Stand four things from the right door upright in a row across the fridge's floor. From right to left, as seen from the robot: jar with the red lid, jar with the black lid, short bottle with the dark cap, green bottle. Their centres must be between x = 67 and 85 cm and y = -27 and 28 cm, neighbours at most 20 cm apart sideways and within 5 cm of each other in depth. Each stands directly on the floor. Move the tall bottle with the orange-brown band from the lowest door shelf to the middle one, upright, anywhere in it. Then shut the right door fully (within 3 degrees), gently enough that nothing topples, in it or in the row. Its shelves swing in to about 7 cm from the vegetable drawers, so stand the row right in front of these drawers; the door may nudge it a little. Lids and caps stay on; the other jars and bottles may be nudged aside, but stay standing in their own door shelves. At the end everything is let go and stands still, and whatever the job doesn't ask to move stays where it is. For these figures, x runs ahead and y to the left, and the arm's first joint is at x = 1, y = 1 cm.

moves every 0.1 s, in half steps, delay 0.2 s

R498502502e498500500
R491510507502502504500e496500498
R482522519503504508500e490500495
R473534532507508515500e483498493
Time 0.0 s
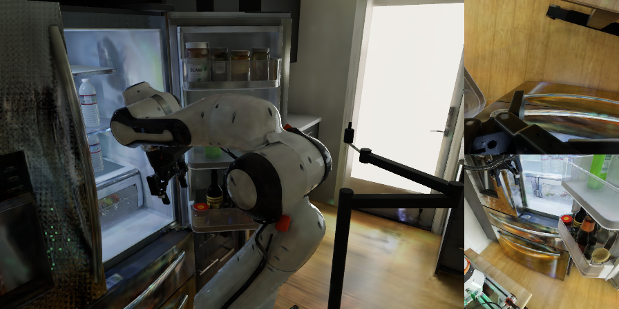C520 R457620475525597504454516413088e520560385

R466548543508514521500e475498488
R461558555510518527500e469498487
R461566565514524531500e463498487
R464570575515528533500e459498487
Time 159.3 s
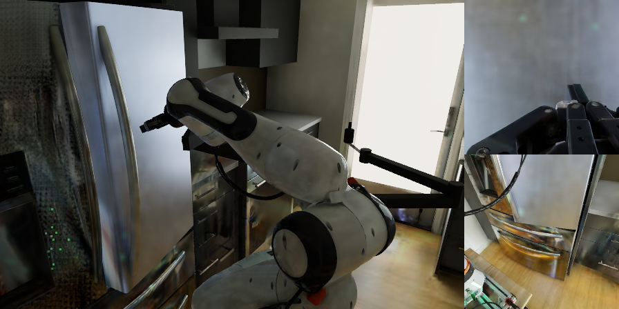C520 R432567486418541540456500410000e539576361

R473500508500500500500
R471498510500504500500
R471498510500508500500
R469498510500510500500
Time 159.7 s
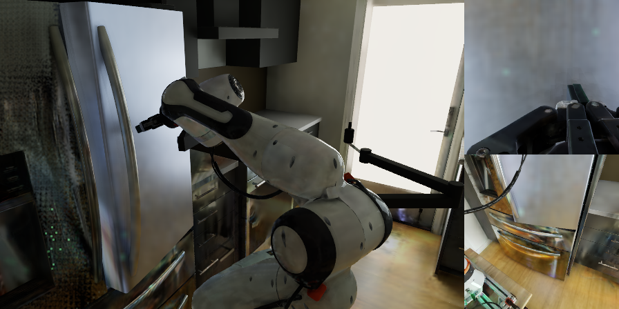C520 R428567486418541540457501410000e539575362

R469498510498512500500
R471498510496514502500
R471498514496516502500
R467498513496516502500
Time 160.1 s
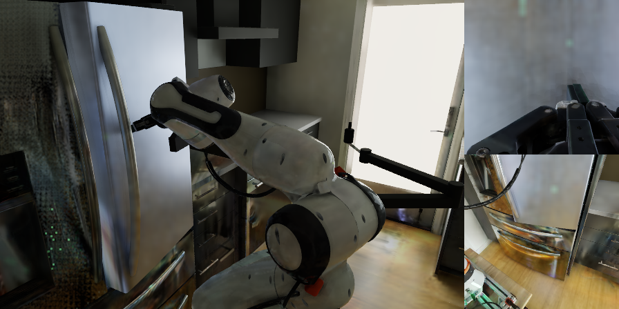C520 R424567487419540543454502411000e536573363

R465500515496516500500
R464500517496516500500
R464500517494516500500
R464500517494516500500
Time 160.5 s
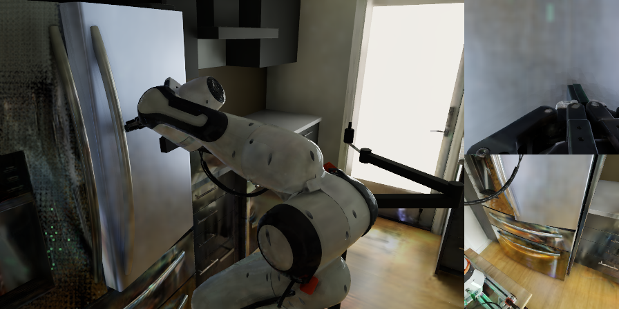C520 R420567488422539548449503414000e533572363

R468500518494514500500
R471500516496512500500
R477500516496510500500
R481500516496508500500
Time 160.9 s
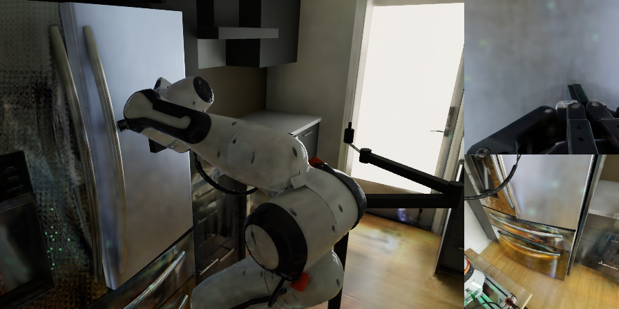C520 R415567490424540552444502417000e528570363

R483500517496506500500
R484498519496506500500
R486498519496506500500
R486498519496506500500
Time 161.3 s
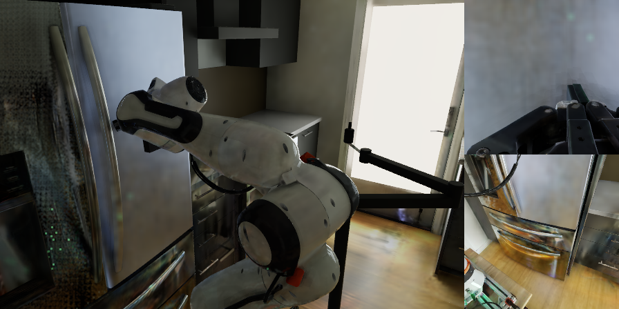C520 R412567491425540553443502418000e526569364

R491498517498506500500
R495498516498506500500
R497498516498506500500
R497498516498506500500
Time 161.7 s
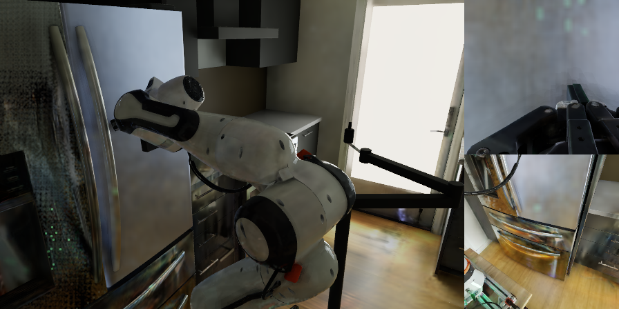C520 R411567491425540553443502418000e525568365

R497498516498506500500
R497498516498506500500
R497498516498506500500
R497498516498506502500
R497498516498506500500
R497498516498506500500
R497498516498506500500
R497498516498506500500
R497500516498506500500
R493498517498506500500
R490498519498506500500
R488498521498506500500
R486498523498506500500
R486498523498506502500
R486498523498506502500
R486498523498506502500
R486498523498506502500
R486498523498506502500
R486498523498506500500
R486498523498506500500
R486498523498506500500
R486498523498506502500
R486498523498506502500
R486498523498506500500
R486498523498506500500
R486498523498506502500
R511498511498506502500
R536498497498506500500
R564498483
R589500469
R583506465
R592508455496502498522
R598510452496502496522
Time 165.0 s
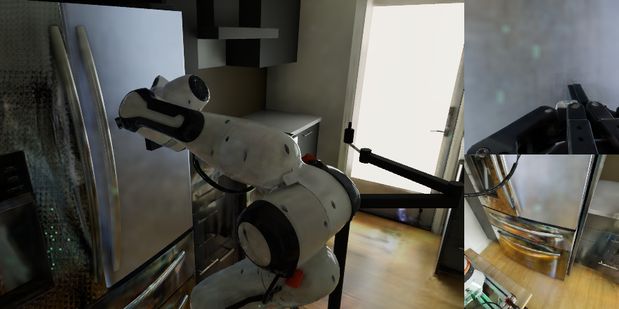C520 R415565491425539554442501419000e526570363

R590512459496502494519
R589512461498502494540
R583512465498502494540
R577514468498502494540
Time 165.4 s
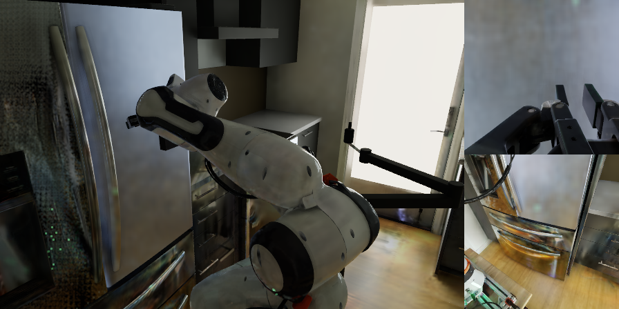C520 R426563486425538554442499419021e531576356

R571514472499502492533
R560516477499502492524
R552516480499502492538
R548518482497502492529
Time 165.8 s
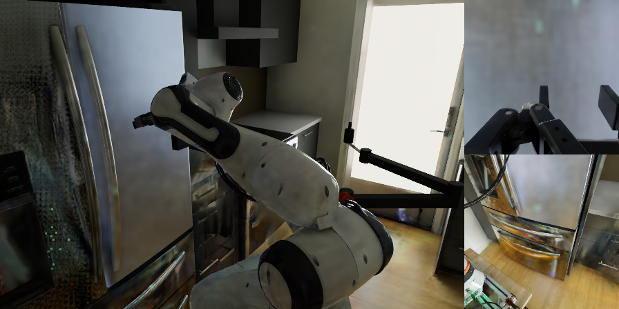C520 R434562483424537554442499419053e534581351

R543518483497502492520
R543518485497502492511
R541518485496502494500
R541518485498502494500
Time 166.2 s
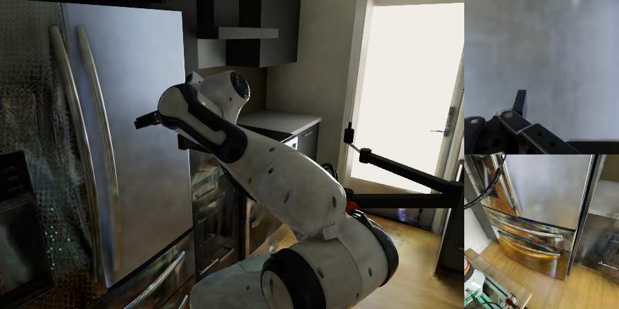C520 R437561481425538554442500419085e535583349

R537518487498502494500
R533520489499502492500
R527522490497502492500
R525524492497502492500
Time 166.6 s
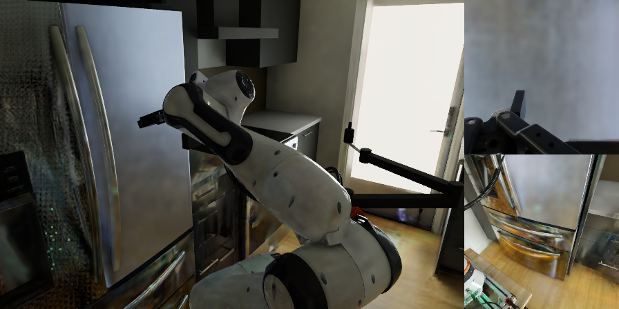C520 R440560480424537554442499419086e536585348

R523524494497502492500
R525522494497502492500
R521518494498502494500
R515510493
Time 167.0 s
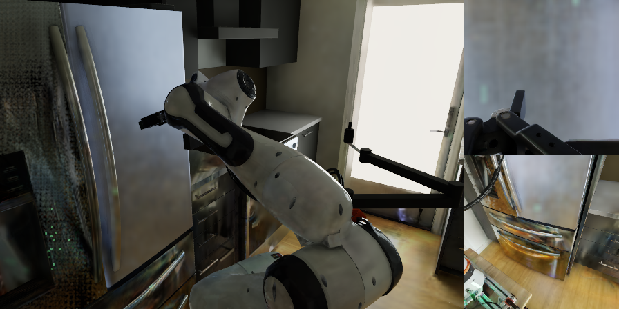C520 R441561480425539553442500418086e536585347

R506506495
R500502496
hold
hold
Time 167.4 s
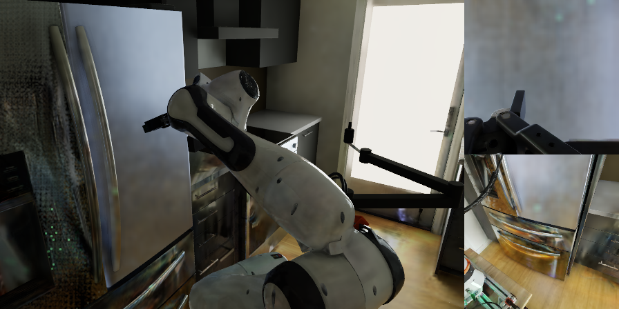C520 R443563479426541554442501419086e536587346

hold
hold
hold
hold
R498498502
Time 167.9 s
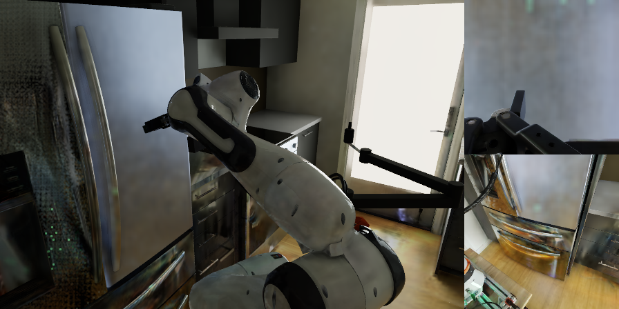C520 R443563479426541554441501419086e536587346

R498498502
R498498502
R498498502
R498498502
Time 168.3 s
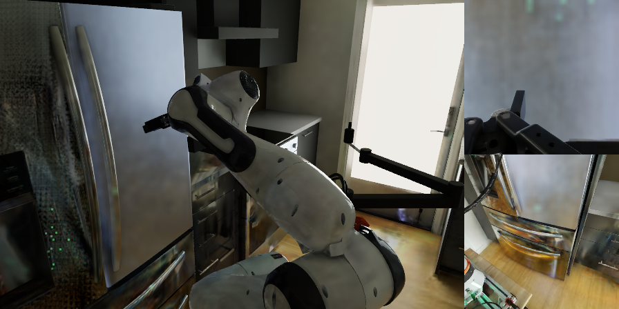C520 R443563479426541554441501419086e536587346

R498498502
R498498502
R498498502
R498498502
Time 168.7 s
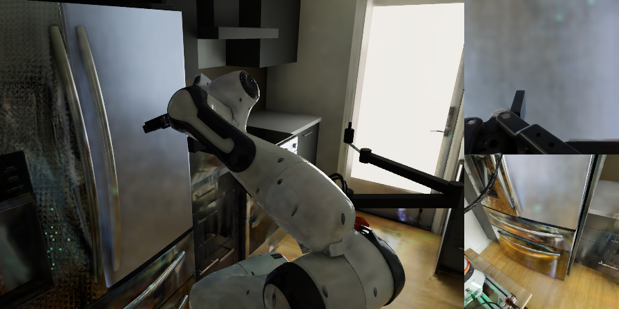C520 R443563479426541554441501419086e536587346

R498498502
R498498502
R498496502
R498496500
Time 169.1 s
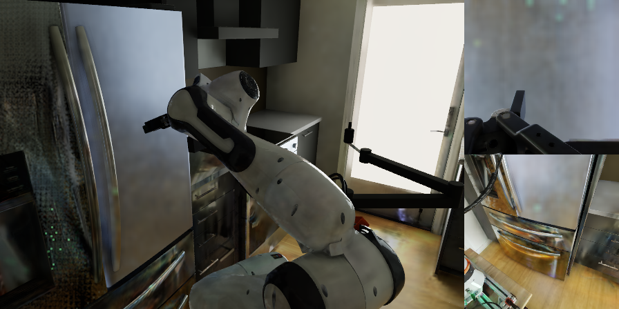C520 R443564479426541554441501419086e536587346

done
